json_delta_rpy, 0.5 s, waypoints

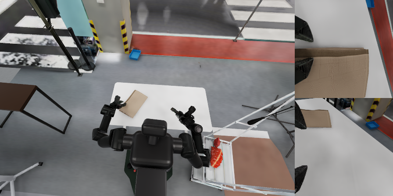R 377 -195 237, 60 35 -72, -38 -67 -64, 75. L 542 352 32, 65 -33 -68, -45 -89 0, 35. Camera -181 28 1422, 50 3 -86, 9 -100 1

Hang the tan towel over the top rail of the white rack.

{"right": {"position": {"x": -0.3, "y": 0.2, "z": 0.0}, "rotation": {"roll": 0.1, "pitch": -0.1, "yaw": 0.0}, "grip": 0.78}, "left": {"position": {"x": -0.8, "y": 0.6, "z": -0.9}, "rotation": {"roll": 0.0, "pitch": -0.1, "yaw": 0.0}, "grip": 0.00}}
